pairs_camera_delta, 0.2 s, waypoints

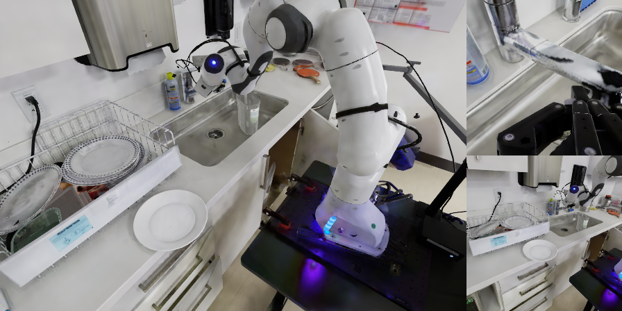R -109 -324 1208, -12 -2 99, 99 -10 12, 0. Camera 686, 0 -77 -64

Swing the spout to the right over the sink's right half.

position x=+38 y=-10 z=+18 rotation rx=-2.5 ry=+2.0 rz=+1.2 grip=-1
